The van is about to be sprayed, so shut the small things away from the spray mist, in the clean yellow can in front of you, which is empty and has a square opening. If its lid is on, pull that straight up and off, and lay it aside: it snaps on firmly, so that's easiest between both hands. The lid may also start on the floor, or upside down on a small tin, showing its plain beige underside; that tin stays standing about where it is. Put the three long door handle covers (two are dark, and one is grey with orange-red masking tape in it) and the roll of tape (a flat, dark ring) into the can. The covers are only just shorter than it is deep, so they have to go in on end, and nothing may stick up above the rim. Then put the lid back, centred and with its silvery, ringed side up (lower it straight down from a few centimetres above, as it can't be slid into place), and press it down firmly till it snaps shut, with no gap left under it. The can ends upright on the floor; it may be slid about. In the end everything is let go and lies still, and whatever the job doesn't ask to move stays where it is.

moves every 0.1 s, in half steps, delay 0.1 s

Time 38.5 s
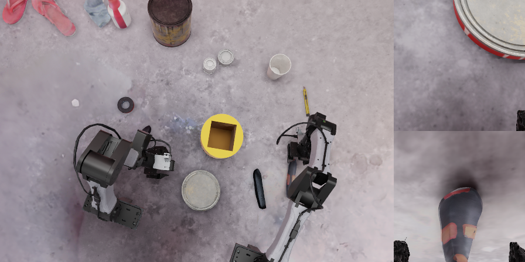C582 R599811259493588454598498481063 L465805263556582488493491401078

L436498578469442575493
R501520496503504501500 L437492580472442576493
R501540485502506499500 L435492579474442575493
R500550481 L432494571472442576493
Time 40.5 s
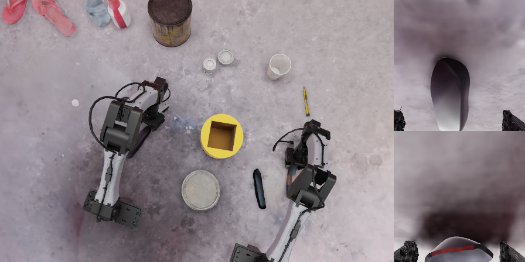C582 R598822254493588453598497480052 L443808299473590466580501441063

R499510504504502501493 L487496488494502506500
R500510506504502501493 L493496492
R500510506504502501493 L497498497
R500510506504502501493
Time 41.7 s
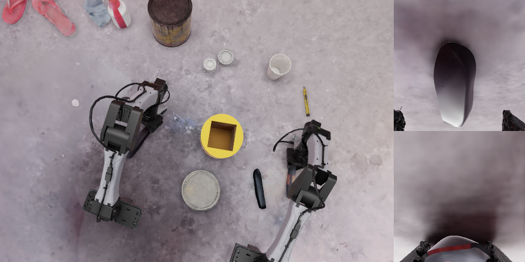C582 R598822253493588453598497479036 L441807298469588463580503440063

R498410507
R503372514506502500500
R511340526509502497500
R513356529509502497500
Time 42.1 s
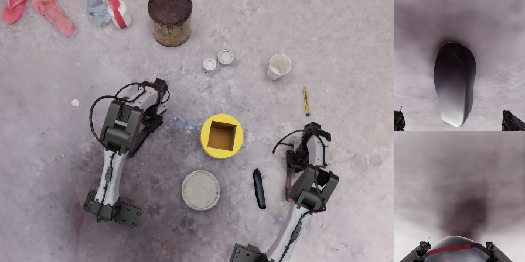C582 R597817251491587452598498479036 L441807298469588463580503440063

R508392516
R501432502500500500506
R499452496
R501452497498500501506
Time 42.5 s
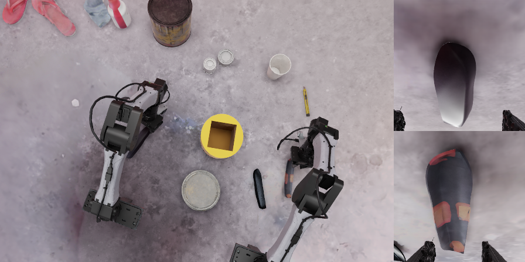C582 R598807254492589455598498479030 L441807298469588463580503440063

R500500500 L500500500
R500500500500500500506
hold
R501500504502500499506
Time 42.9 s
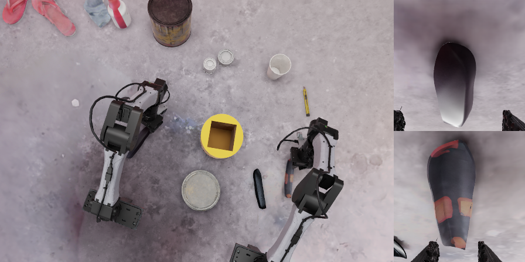C582 R598807253492588454598498479026 L441807298469588463580503440063

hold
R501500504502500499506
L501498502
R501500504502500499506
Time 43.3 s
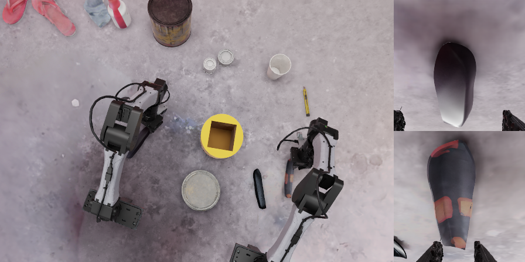C582 R598807253492588454598498479021 L441807298469588463580503440063

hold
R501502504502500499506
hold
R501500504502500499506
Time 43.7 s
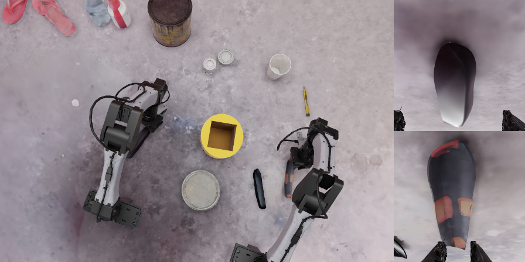C582 R598807253492588454598498479017 L441807298469588463580503440063

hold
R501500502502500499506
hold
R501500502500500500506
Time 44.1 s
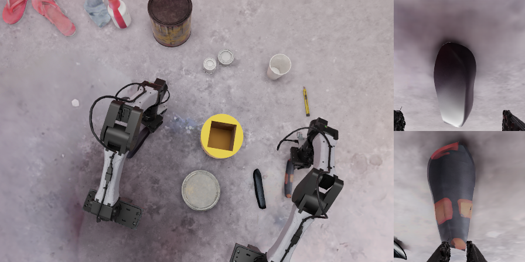C582 R597807253492588454598498479012 L441807298469588463580503440063

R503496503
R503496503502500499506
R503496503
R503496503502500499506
